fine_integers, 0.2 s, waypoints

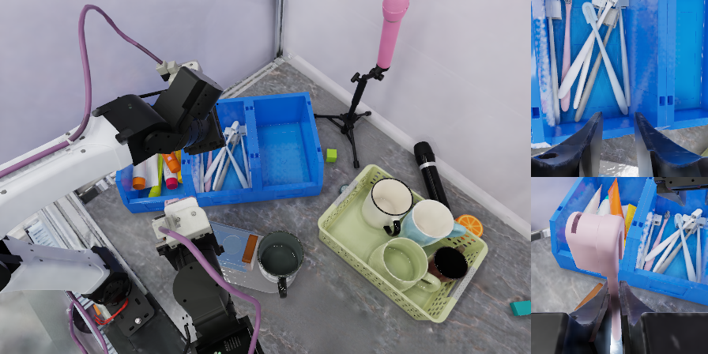R 189 245 221, 34 93 -13, 94 -35 -2, 6. L 341 353 186, 56 38 -74, 76 -59 27, 23. Camera 145 -3 767, 32 33 -89, 73 -69 0
18938,24491,22123,-15803,-10776,-13715,612,34091,35281,18600,-25071,-13848,-11055,2325

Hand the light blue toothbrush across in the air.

19294,27577,20681,-15700,-10933,-14363,0,36417,36144,14638,-25342,-15106,-10518,2322
